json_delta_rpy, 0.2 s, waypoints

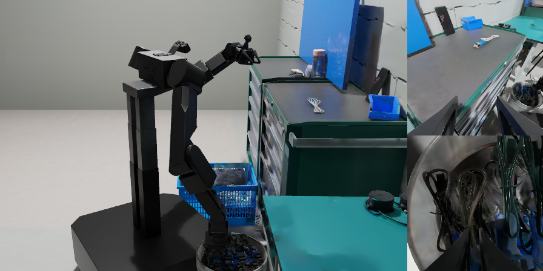R 120 -437 -534, 20 28 -94, 82 -57 0, 13. L 639 18 123, 11 -94 -31, -99 -12 0, 48. Base. Camera -708 -1654 509, 50 80 -34, 85 -53 0

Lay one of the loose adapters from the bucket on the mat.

{"right": {"position": {"x": -3.4, "y": 11.5, "z": 10.9}, "rotation": {"roll": 1.0, "pitch": 0.7, "yaw": -0.2}, "grip": 0.00}, "base": {"forward": -0.1, "left": 0.0, "turn_left": 0.0}}
